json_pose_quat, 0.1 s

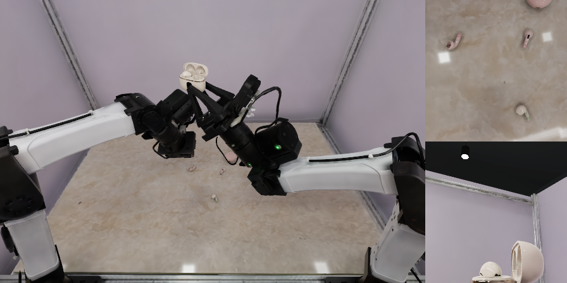R 228 21 474, 31 64 70, 89 -45 2, 23. L 315 76 209, 40 -23 -88, -16 -97 18, 25. Camera -153 -16 674, 75 2 -67, 1 -100 -2
{"right": {"position": [0.228, 0.021, 0.474], "rotation": [0.482, -0.322, -0.210, -0.787], "gripper": 0.023}, "left": {"position": [0.315, 0.076, 0.209], "rotation": [0.106, 0.969, -0.061, 0.215], "gripper": 0.025}}

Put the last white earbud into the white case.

{"right": {"position": [0.228, 0.026, 0.476], "rotation": [0.490, -0.343, -0.207, -0.774], "gripper": 0.000}, "left": {"position": [0.317, 0.063, 0.194], "rotation": [0.113, 0.978, -0.028, 0.174], "gripper": 0.024}}
